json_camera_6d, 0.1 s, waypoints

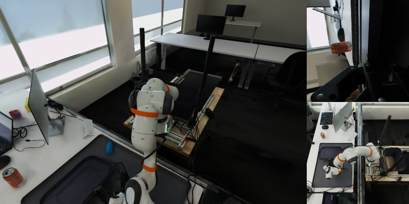R -307 475 856, -87 1 49, 24 87 42, 20. Camera 951, 0 -82 -58
{"arm": {"position": [-0.307, 0.475, 0.856], "rotation": [0.429, -0.487, 0.761, 0.245, 0.873, 0.421], "gripper": 0.020}}

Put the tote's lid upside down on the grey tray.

{"arm": {"position": [-0.308, 0.474, 0.867], "rotation": [0.439, -0.493, 0.751, 0.251, 0.870, 0.425], "gripper": 0.000}}
